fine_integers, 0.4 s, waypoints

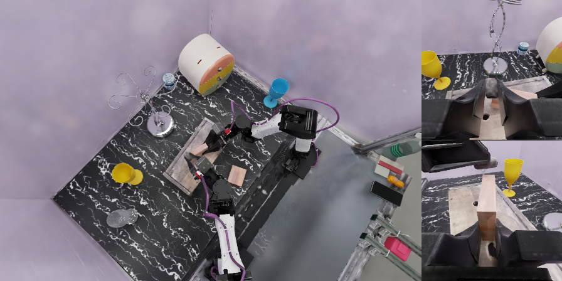R 359 5 166, 31 94 9, 95 -32 0, 21. L 370 74 252, 99 -12 3, -12 -99 4, 22. Camera 207 161 1056, 16 -23 -96, -79 -62 1
35898,481,16554,-13627,-9840,-14943,2069,37002,7414,25184,21118,-868,21624,2231

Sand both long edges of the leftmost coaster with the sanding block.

35898,480,16554,-13627,-9840,-14943,0,37731,6868,25148,21071,-263,22012,0
